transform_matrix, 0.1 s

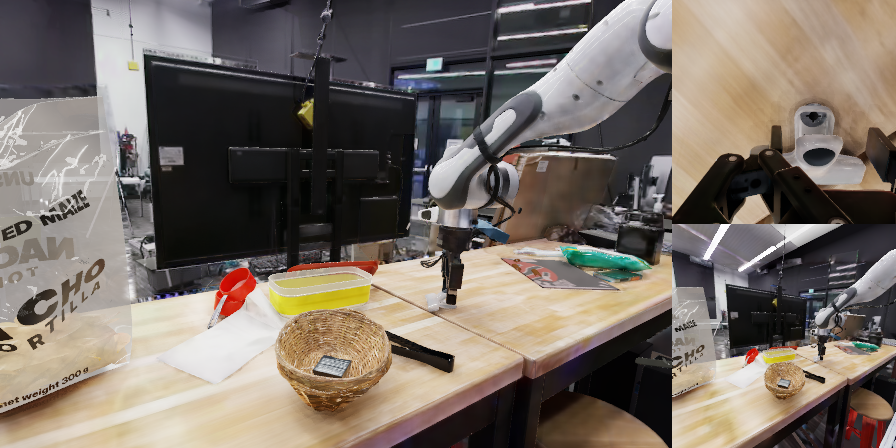R 491 -119 31, 0 0 -100, -72 70 0, 64. Camera -32 604 345, 79 -58 -18, -59 -81 4
matrix: -0.695 -0.719 -0.001 0.491 -0.719 0.695 0.004 -0.119 -0.002 0.003 -1.000 0.031; gripper: 0.064

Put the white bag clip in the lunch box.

matrix: -0.695 -0.719 -0.002 0.498 -0.719 0.695 0.007 -0.120 -0.003 0.006 -1.000 0.024
